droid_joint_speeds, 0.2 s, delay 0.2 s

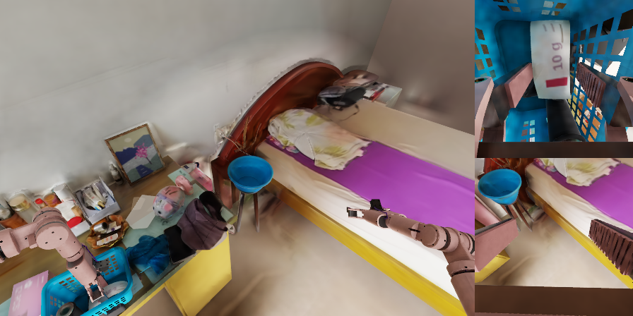R joints -101 83 116 -96 31 45 -15, 577 -459 142, 73 0 -68, 0 -100 0, 81. L joints -88 -60 123 -104 -42 80 12, 320 433 76, -18 -11 -98, -82 -53 22, 55. Torso joints 270. Base. Camera 58 -1 869, 75 1 -66, -1 -100 -1

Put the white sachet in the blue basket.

[0.00, 0.00, 0.00, 0.00, 0.00, 0.00, 0.00, 0.00, -0.10, 0.26, -0.18, -0.39, -0.32, 0.35, -0.13, 0.31, 0.000, 0.000, 0.000, 0.00]
